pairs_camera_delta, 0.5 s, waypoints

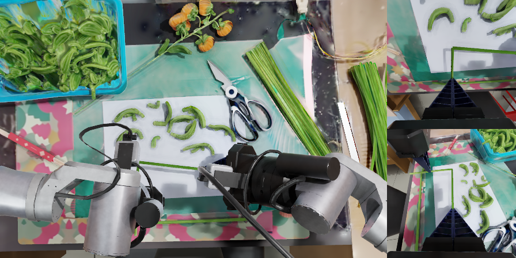R 26 82 970, -70 -4 71, 11 -99 5, 3. L -114 142 966, 1 6 100, 100 1 -1, 3. Camera 1020, 0 -5 -100

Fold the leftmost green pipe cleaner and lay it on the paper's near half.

R: position x=+0 y=+0 z=+9 rotation rx=+0.0 ry=+0.0 rz=+0.1 grip=-3 | L: position x=+27 y=-7 z=+9 rotation rx=+0.5 ry=-1.0 rz=-21.8 grip=-3
